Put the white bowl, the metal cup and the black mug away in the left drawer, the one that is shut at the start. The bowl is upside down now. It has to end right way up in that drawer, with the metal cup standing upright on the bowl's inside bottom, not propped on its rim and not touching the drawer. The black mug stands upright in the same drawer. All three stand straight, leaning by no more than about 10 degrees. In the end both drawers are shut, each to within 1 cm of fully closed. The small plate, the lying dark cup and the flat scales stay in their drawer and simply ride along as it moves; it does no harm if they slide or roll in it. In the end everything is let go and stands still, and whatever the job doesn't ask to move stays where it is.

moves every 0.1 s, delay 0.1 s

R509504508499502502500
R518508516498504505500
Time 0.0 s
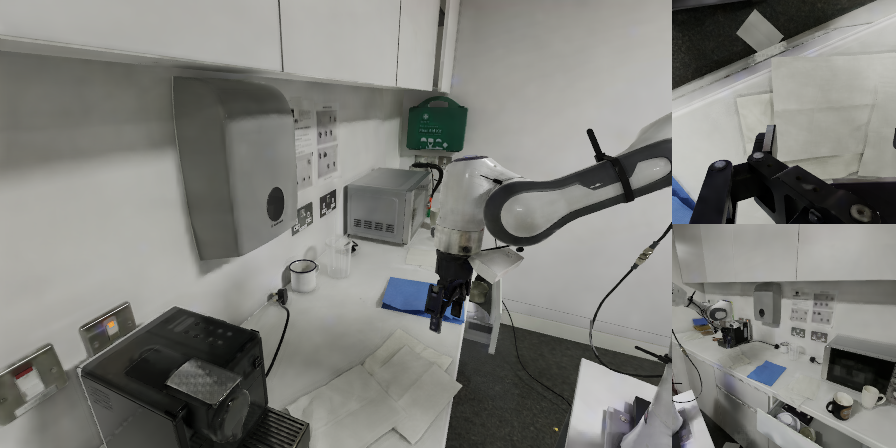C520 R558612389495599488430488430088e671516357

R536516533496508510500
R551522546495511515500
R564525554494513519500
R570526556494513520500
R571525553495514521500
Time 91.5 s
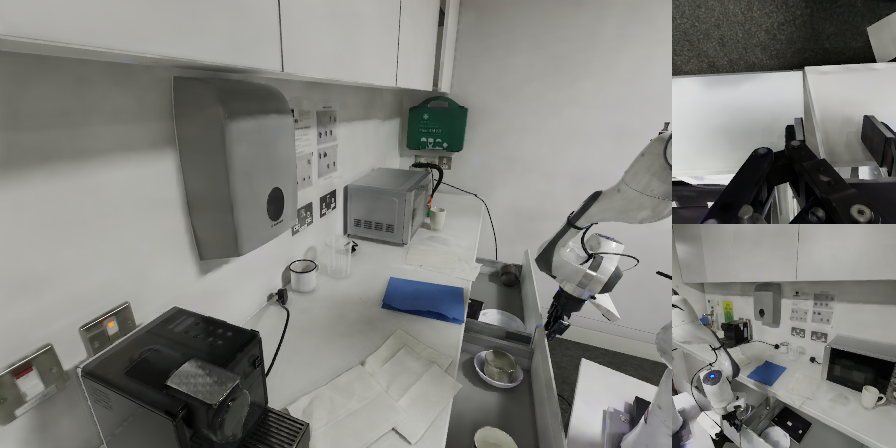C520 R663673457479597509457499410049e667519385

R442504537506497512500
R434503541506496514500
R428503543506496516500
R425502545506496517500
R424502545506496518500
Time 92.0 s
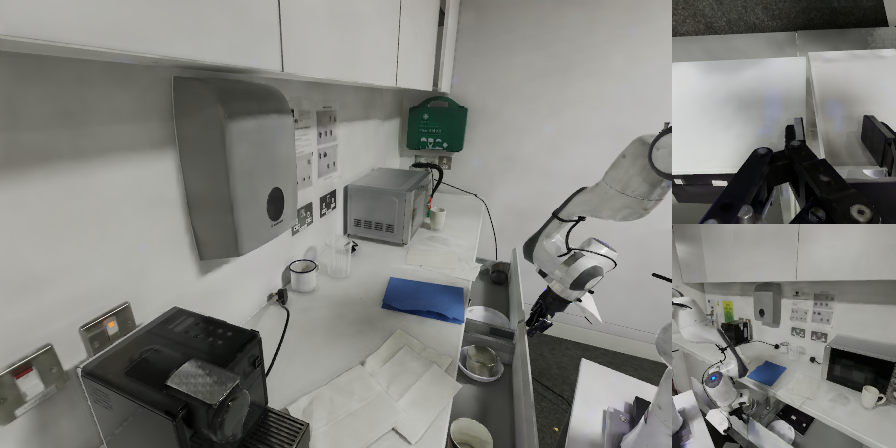C520 R649673463468593517457502410049e664520390

R425501545506496518500
R426501544506496518500
R427500543507496518500
R432500541506496516500
R436500539505497515500
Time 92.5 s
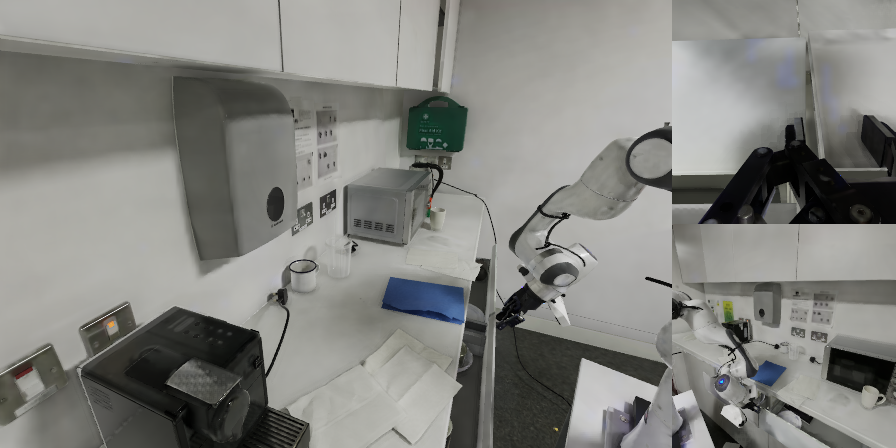C520 R630673472452585522460501409049e660524398

R444500535504497511500
R451500531503498508500
R457500528502499505500
R460501526501499504500
R468502521
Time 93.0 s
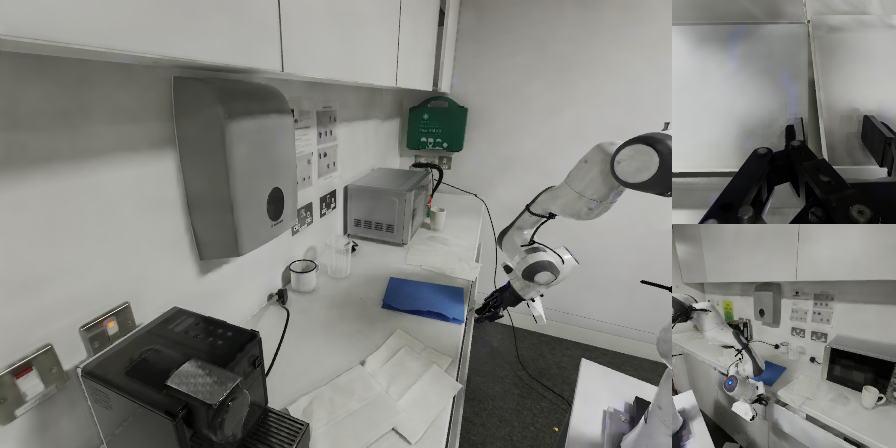C520 R616673479444579524461501408049e657527403

R475502518
R480502515
R484502513
R486503511
R486503511
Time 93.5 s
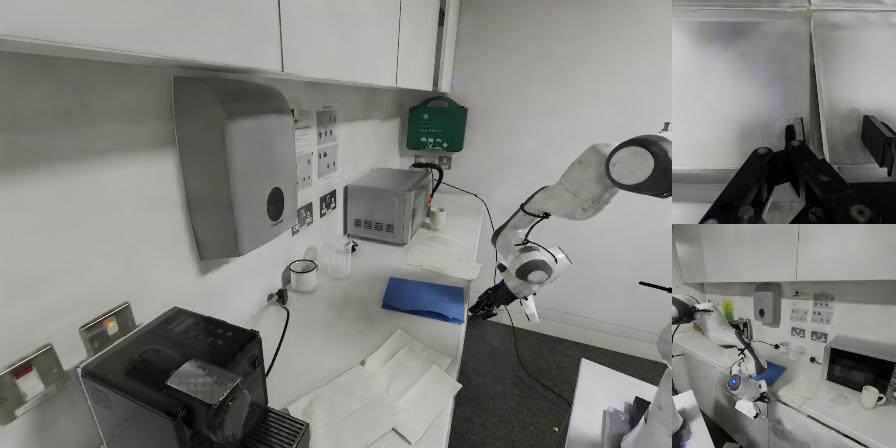C520 R612673481443578524463501407049e656528404

R486503511
R487503510
R487503509
R488502508
R490502507
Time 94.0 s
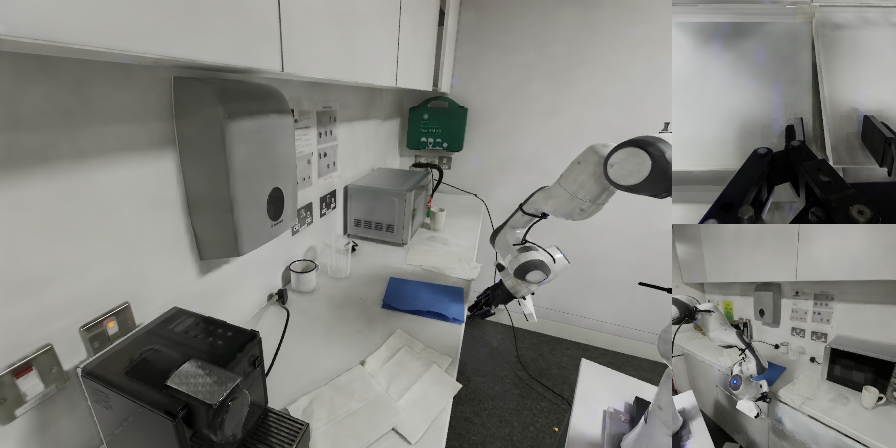C520 R611673483442578524462501407049e656528405

R492502506
R493502505
R494502504
R494502504
R494502504
R494502504
R494502504
R494502504
R494501504
R494501504
R494501504
R494501504
R501498500499500500539
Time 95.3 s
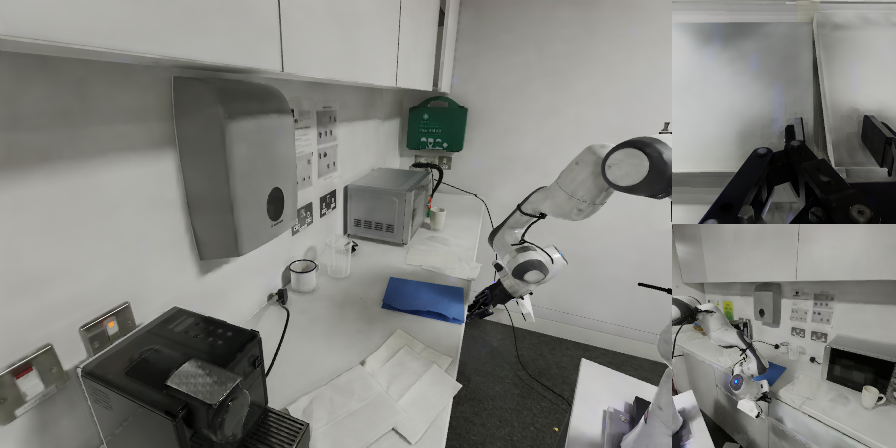C520 R610673483442578524462501407049e655529405

R508495497499500500539
R523488490499500500537
R537483481499500500527
R550478472499499500518
R558474465499499500508
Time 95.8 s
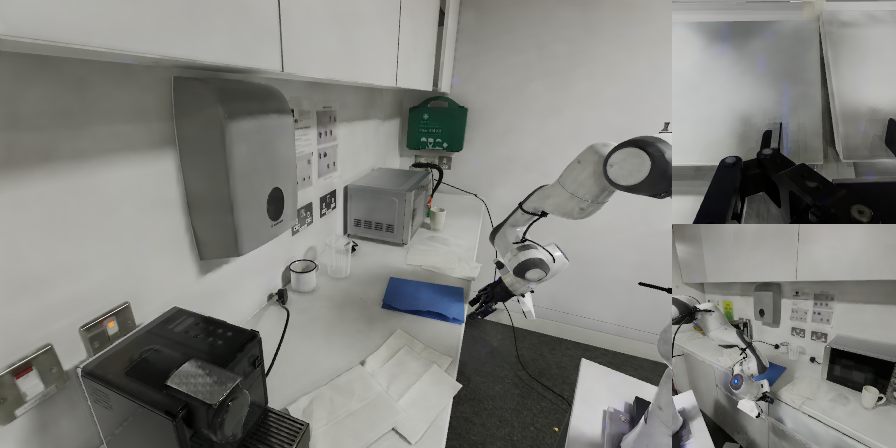C520 R613671485442578525461501408084e656528404

R551476464
R541480464
R527487468498498501500
R517493472498497500500
R513497476497497500500
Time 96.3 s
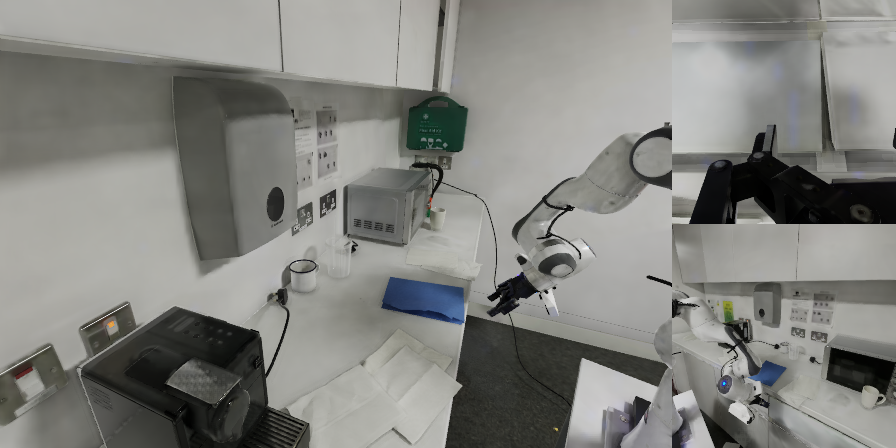C520 R626665481442577527460502408088e662523396

R512499478497498500500
R512500480497498500500
R512499480
R511499483
R508497488
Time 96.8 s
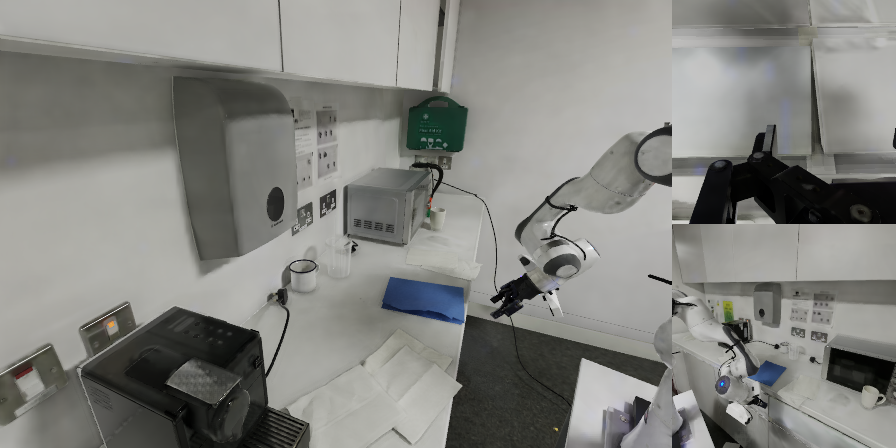C520 R627665477442578524461500408088e663522394

R504497493
R501498498
hold
R499501502
R499502502
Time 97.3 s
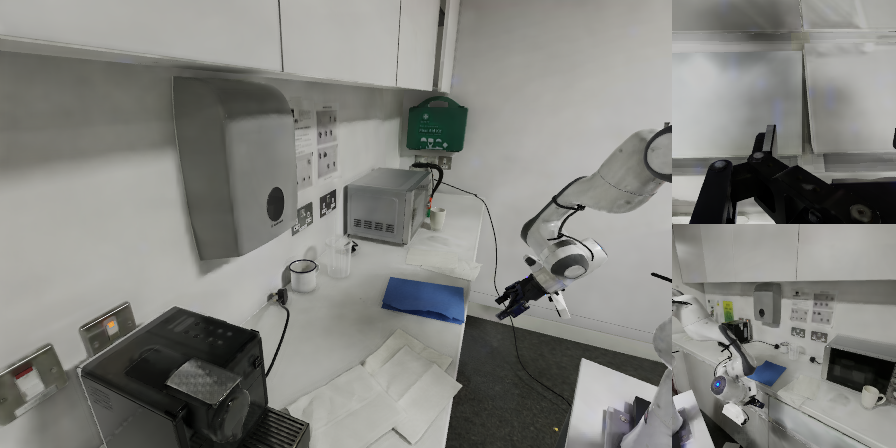C520 R629663474442578524462500408088e664521392

R499503502
R499503502
R499503502
R499503502
R499503502
R499503502
R499502502
R499502502
R499501503
R499501502
R499500502
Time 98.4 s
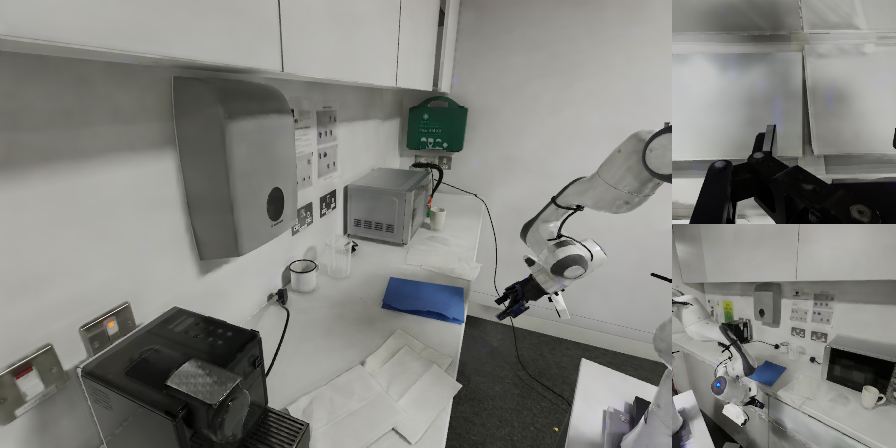C520 R629664475442578523462499408088e664521392

hold
hold
hold
hold
hold
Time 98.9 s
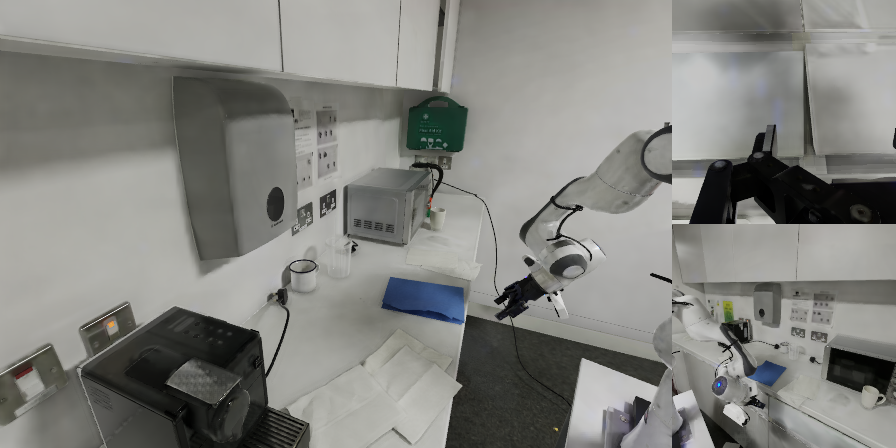C520 R629664475442578523462499408088e664521393

done
